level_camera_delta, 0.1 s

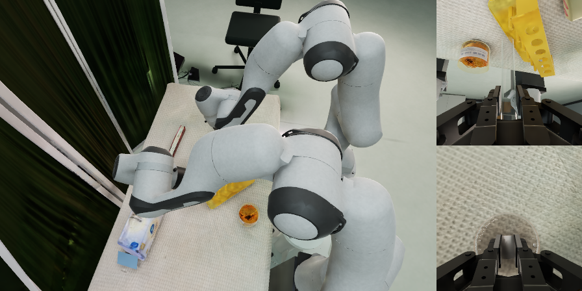R 46 973 648, 30 95 7, 24 0 -97, 14. L -31 823 344, 76 64 11, -16 1 99, 19. Camera 1002, 0 85 52, 100 0 0

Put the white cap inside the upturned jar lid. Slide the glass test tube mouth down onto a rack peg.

R500500500500500500486 L498512502500500500482
